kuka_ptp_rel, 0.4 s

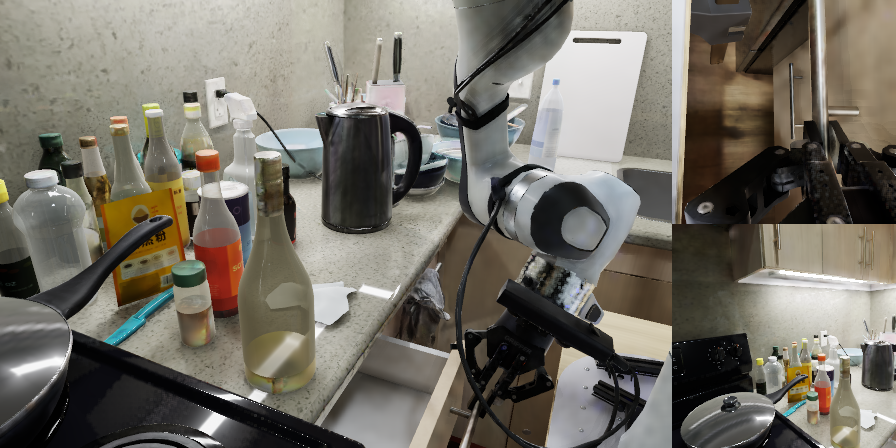R joints 9 28 -38 -164 103 130 -45, 222 -78 -80, 30 43 -85, 94 0 34, 13. Camera 159 469 422, 43 -81 -41, -88 -47 0

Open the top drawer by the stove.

PTP_REL {A1 -0.98, A2 -0.02, A3 0.33, A4 0.89, A5 1.55, A6 -2.14, A7 -2.31}
GRIP(27.6)
